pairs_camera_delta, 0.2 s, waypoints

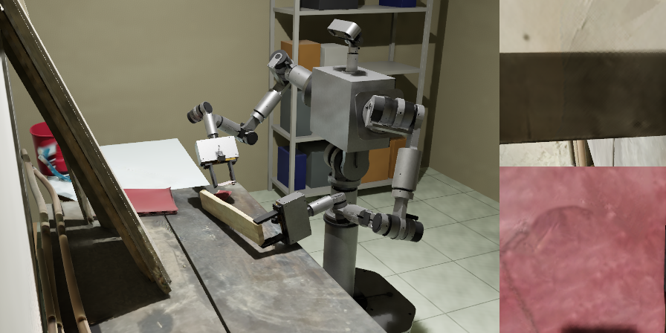R -91 55 1938, 24 92 -29, -94 15 -31, 58. L 36 202 1657, -85 34 -40, 20 91 36, 72. Camera 834, 0 -94 -34

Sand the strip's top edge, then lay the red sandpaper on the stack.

R: position x=+0 y=-6 z=-4 rotation rx=-0.6 ry=+2.4 rz=+0.2 grip=-3 | L: position x=+0 y=-3 z=-1 rotation rx=-3.8 ry=-1.2 rz=+4.7 grip=-41
